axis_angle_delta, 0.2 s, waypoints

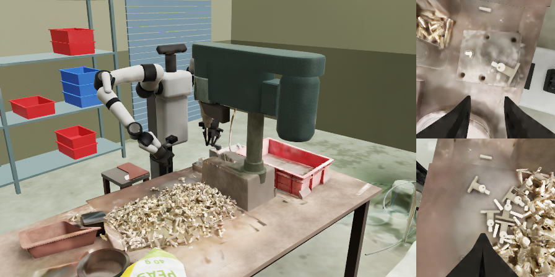R 294 -256 125, -8 59 -80, 99 11 -3, 0. L 218 72 123, 23 -46 -86, -97 -21 -15, 34. Camera 1577 -1185 832, -69 63 -34, 67 74 0

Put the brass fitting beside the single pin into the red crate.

right position: -0.2 -0.4 -0.3; rotation: 0.95 0.11 0.31 7.0
left position: -0.6 -2.5 -0.9; rotation: -0.71 0.59 0.38 5.9; gripper: 3.3
